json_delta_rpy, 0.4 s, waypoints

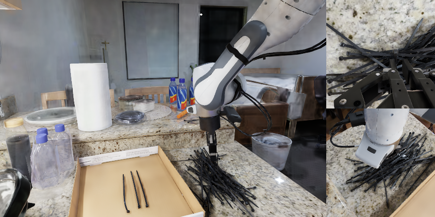R 527 -16 52, -9 -11 -99, -80 60 0, 15. Camera 12 449 417, 87 -43 -25, -45 -89 -2

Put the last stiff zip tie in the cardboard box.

{"arm": {"position": {"x": 1.8, "y": -2.2, "z": -5.2}, "rotation": {"roll": -1.0, "pitch": 0.2, "yaw": -0.8}, "grip": 0.00}}
